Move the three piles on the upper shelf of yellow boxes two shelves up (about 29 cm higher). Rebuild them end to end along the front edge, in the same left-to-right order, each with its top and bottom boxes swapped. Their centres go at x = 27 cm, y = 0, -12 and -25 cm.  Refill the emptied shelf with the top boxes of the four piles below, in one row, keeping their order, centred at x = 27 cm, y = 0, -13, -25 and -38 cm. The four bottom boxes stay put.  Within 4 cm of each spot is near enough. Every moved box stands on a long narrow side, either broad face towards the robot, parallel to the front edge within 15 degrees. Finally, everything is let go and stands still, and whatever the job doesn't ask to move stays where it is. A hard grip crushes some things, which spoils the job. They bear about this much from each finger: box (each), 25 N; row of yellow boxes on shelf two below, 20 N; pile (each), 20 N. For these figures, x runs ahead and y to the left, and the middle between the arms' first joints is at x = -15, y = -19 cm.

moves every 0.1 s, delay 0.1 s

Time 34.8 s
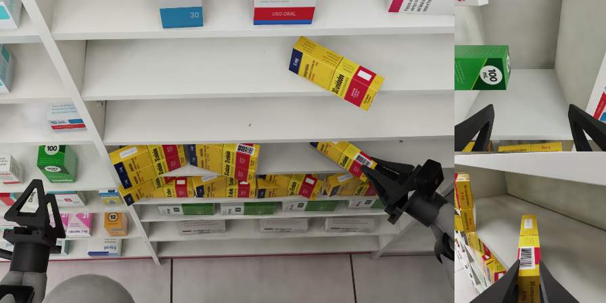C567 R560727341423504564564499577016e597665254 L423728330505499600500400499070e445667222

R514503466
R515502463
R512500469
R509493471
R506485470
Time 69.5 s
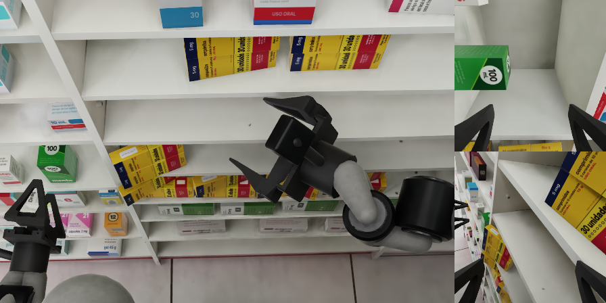C567 R507672328422529555548472583087e616629269 L423728330505499600500400499070e445667222

R489528497500499505500
R485535497499499506500e485542487
R484536495499498506500e483544482
R483536494499498507500
R483538492498498506500
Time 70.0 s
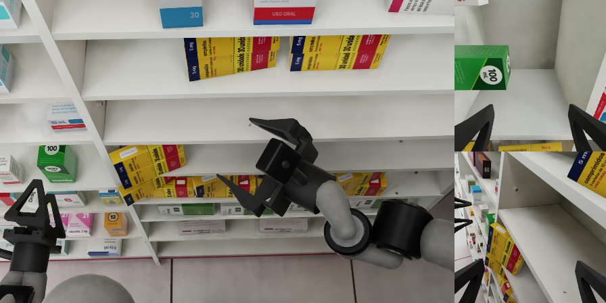C567 R502686328419522554549475584087e611643265 L423728330505499600500400499070e445667222

R489522496499499504500
R488518498500498504500e484526484
R486525499500498505500e478532481
R483536495498499506500
R486527489497498504500
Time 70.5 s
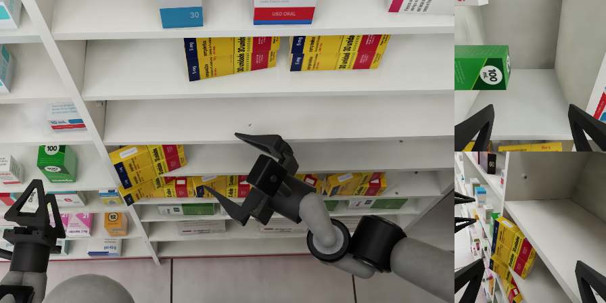C567 R497700328416516552548479585087e602657260 L423728330505499600500400499070e445667222

R488521496500499504500
R488520501502498505500
R487528500500499504500e472522492
R487523495499499504500e475518490
R487517498499499504500
